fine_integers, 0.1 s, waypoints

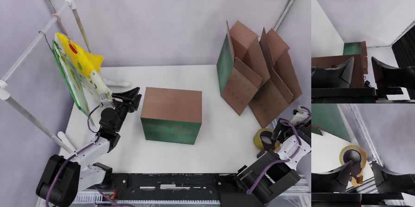R 194 -511 108, 58 -31 -76, -43 -90 4, 64. L 340 155 260, 96 -28 7, -7 0 100, 55. Camera -147 24 953, 53 5 -85, 3 -100 -5
19418,-51125,10767,27142,-5995,9940,6428,34040,15488,25983,12844,9517,10371,5473

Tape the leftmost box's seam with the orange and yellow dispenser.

19558,-51776,10605,26700,-6306,9957,6506,33921,15586,26152,12650,9563,10369,5510
